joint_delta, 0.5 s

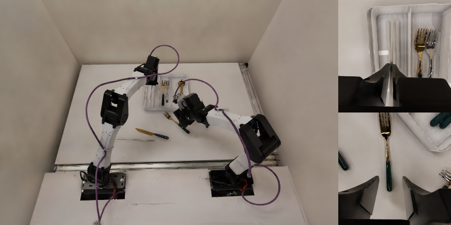R joints 35 90 51 -14 -4 -7, 295 -90 75, 45 40 -80, 68 -73 1, 44. L joints -25 141 125 -36 -13 -15, 556 82 81, 64 -5 -77, -9 -100 -1, 5. Camera -186 10 954, 52 -2 -86, -3 -100 1

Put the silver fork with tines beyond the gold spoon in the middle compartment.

R498546438603478488501 L502507430607483487495
